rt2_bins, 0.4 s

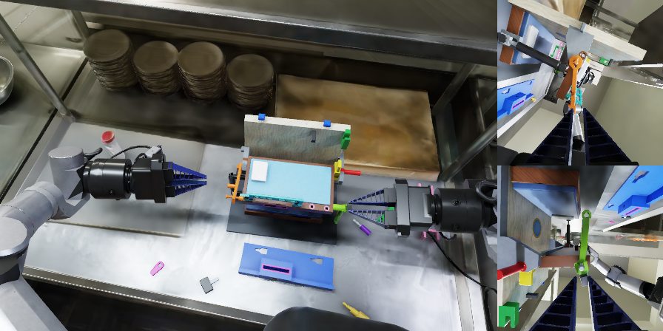R 433 -110 168, -1 95 -30, -99 -5 -12, 17. L 430 222 183, 26 -96 -9, 40 2 92, 15. Camera 95 54 851, 50 10 -86, 19 -98 0

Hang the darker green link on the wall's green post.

0 125 27 98 12 83 178 214 128 128 128 128 128 128 219
